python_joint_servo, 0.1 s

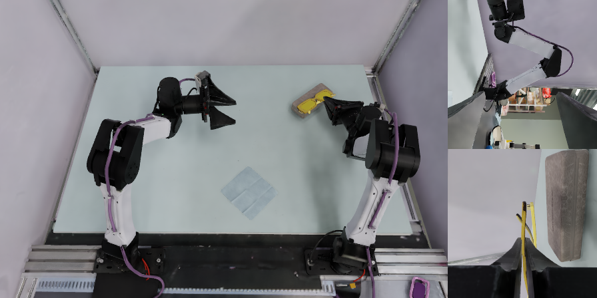R joints -14 123 55 58 -26 88, 528 -329 92, 97 20 -16, -16 0 -99, 4. L joints -17 119 72 45 68 -89, 394 8 208, 9 -100 -1, 1 -1 100, 87. Camera -166 4 944, 50 3 -86, 1 -100 -2
right.servo_j([-0.249, 2.151, 0.954, 1.019, -0.445, 1.529])
right.gripper.move(0.004)
left.servo_j([-0.299, 2.081, 1.254, 0.780, 1.181, -1.552])
left.gripper.move(0.087)

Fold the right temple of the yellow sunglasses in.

right.servo_j([-0.255, 2.183, 1.037, 0.939, -0.516, 1.489])
right.gripper.move(0.000)
